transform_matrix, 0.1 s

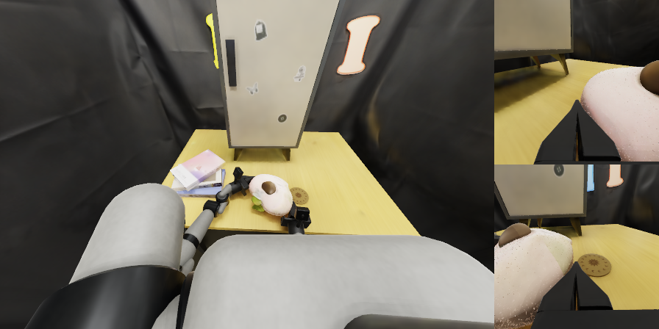R 370 -131 62, 99 -11 0, -11 -99 -1, 0. L 514 26 57, 51 -86 0, -86 -51 1, 0. Base. Camera 63 61 597, 71 1 -70, 0 -100 -1
right matrix: -0.003 -0.111 0.994 0.370 -0.009 -0.994 -0.111 -0.131 1.000 -0.010 0.002 0.062; gripper: 0.000
left matrix: 0.005 -0.861 0.509 0.514 0.004 -0.509 -0.861 0.026 1.000 0.006 0.001 0.057; gripper: 0.000
base: 0.000 0.000 0.000

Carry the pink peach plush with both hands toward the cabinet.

right matrix: -0.002 -0.114 0.993 0.373 -0.011 -0.993 -0.114 -0.128 1.000 -0.011 0.000 0.061
left matrix: -0.002 -0.859 0.511 0.514 0.003 -0.511 -0.859 0.023 1.000 0.000 0.003 0.060
